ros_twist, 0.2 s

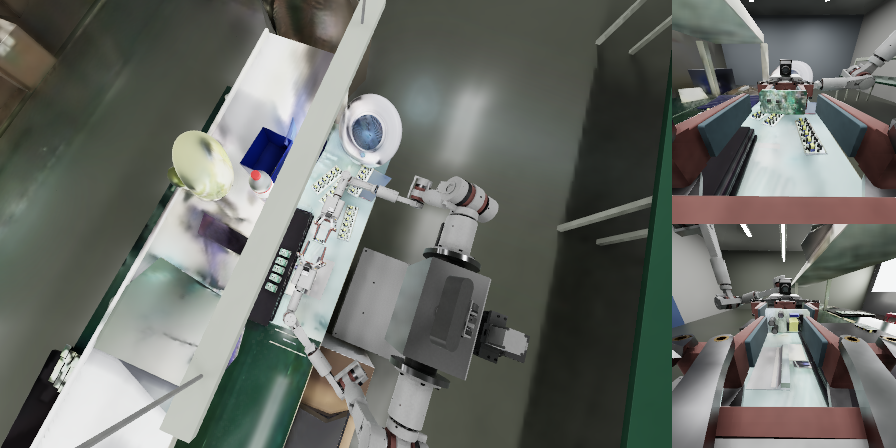R 438 -145 178, 0 100 1, 100 0 0, 41. L 440 -110 184, 1 -100 -3, -100 -1 0, 69. Camera 292 60 1418, 8 -23 -97, -93 -36 0

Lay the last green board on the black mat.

right_twist: {linear: {x: 0.000, y: 0.000, z: 0.000}, angular: {x: 0.00, y: 0.00, z: 0.00}}
right_gripper: {position: 0.000}
left_twist: {linear: {x: -0.004, y: -0.030, z: -0.003}, angular: {x: -0.03, y: 0.03, z: -0.02}}
left_gripper: {position: 0.064}
